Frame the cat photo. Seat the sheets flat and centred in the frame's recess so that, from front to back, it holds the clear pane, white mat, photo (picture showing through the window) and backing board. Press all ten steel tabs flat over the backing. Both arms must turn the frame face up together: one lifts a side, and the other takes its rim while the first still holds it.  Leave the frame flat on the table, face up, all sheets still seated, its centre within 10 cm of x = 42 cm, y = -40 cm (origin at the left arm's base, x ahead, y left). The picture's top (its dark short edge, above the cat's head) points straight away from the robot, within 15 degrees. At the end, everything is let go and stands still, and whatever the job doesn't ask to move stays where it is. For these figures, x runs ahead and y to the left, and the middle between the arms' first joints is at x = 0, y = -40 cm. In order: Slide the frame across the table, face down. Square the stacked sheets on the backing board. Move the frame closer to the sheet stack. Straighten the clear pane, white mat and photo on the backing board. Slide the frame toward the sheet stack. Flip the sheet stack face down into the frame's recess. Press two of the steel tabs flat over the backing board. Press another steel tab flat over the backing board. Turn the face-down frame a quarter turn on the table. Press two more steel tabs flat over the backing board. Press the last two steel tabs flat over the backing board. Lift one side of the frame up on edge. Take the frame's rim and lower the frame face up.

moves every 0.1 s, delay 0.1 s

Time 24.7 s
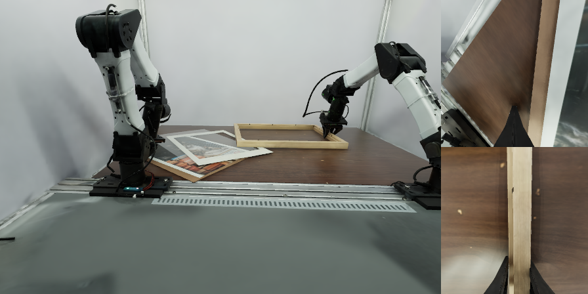C518 R624575515499594533600502498026 L433575434474596492563524574000

R492472509505499508490 L498505503
R497473514506496508490 L498505503
R501474518506492508490 L499505503
R511474524506485508490 L499505503
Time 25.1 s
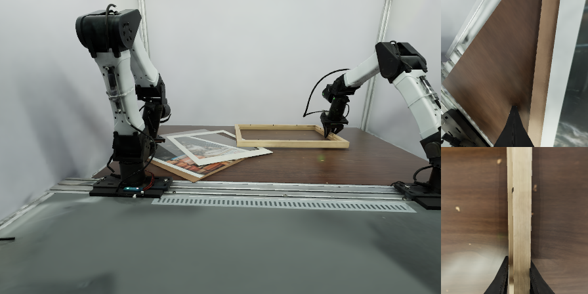C518 R625574514499595532600502497026 L433575434474596492563524574000

R519475531506479508490 L499505503
R522478536506474508490 L498505503
R517487536505471510490 L498505503
R508494531503469512490 L499505503
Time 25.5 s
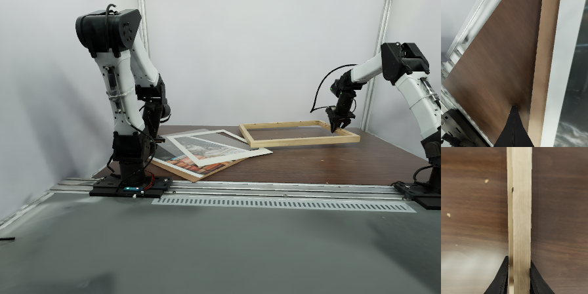C518 R637569521499594533599497510026 L433575434474596492563524574000

R502495526502467512490 L499505503
R492493519503473513490 L499505503
R488492513502476513490 L498505503
R486493508501479513490 L498505503
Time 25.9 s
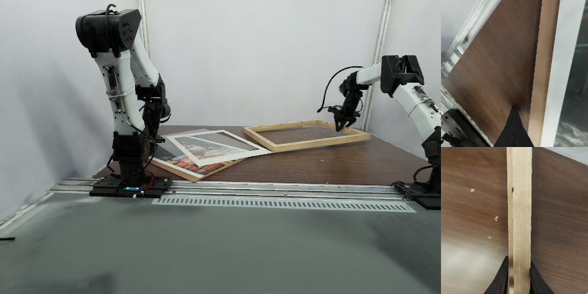C518 R643570527493595531596498528026 L433575434474596492563524574000

R485494509502483513490 L499505503
R483498505502487513490 L499505503
R484503500501490512490 L499505503
R486505501501492511490 L498505503
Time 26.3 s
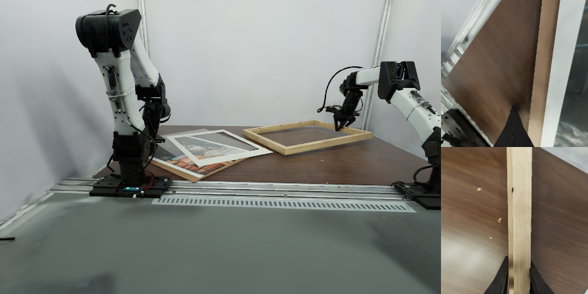C518 R643570528490595530593498537026 L433575434474596492563524574000

R487508502501493510490 L498505503
R489504504503493509490 L498505503
R491505504503493508490 L499505503
R493506504503494507490 L499505503
